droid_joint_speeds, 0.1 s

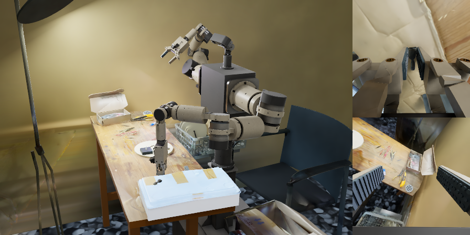R joints 122 25 -20 -118 -39 -114 -148, 178 -514 391, 76 4 -64, 34 -88 34, 76. L joints -10 73 12 -68 -102 86 -19, 481 338 26, -1 1 -100, -52 -86 0, 13. Camera 901 1678 835, -32 -88 -34, -94 34 0

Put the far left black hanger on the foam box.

[0.00, 0.00, 0.00, 0.00, 0.00, 0.00, 0.00, 0.00, -0.22, 0.02, -0.08, 0.06, -0.15, 0.24, 0.03, 1.00]
